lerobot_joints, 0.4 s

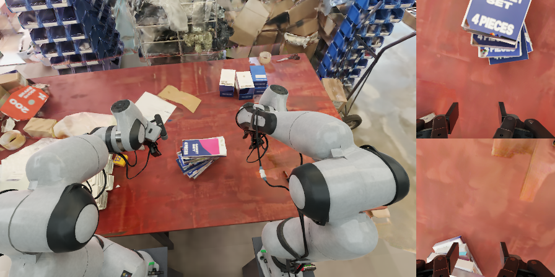R joints -7 -6 11 -139 18 133 63, 473 -243 182, 0 19 -98, -95 -29 -6, 60. L joints -28 -8 18 -142 -8 140 69, 478 197 188, 8 -15 -98, -96 -28 -3, 58. Camera -97 -13 1090, 56 -4 -83, -10 -100 -2
{"right_j1.pos": -7.4, "right_j2.pos": -5.9, "right_j3.pos": 10.7, "right_j4.pos": -139.4, "right_j5.pos": 17.8, "right_j6.pos": 133.3, "right_j7.pos": 62.9, "right_grip.pos": 67, "left_j1.pos": -27.5, "left_j2.pos": -7.6, "left_j3.pos": 18.0, "left_j4.pos": -141.7, "left_j5.pos": -7.8, "left_j6.pos": 140.2, "left_j7.pos": 69.1, "left_grip.pos": 65}

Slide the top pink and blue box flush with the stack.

{"right_j1.pos": -5.4, "right_j2.pos": 1.9, "right_j3.pos": 14.8, "right_j4.pos": -137.1, "right_j5.pos": 17.7, "right_j6.pos": 140.1, "right_j7.pos": 84.7, "right_grip.pos": 66, "left_j1.pos": -31.3, "left_j2.pos": 4.3, "left_j3.pos": 16.7, "left_j4.pos": -134.2, "left_j5.pos": -17.5, "left_j6.pos": 140.4, "left_j7.pos": 87.6, "left_grip.pos": 65}
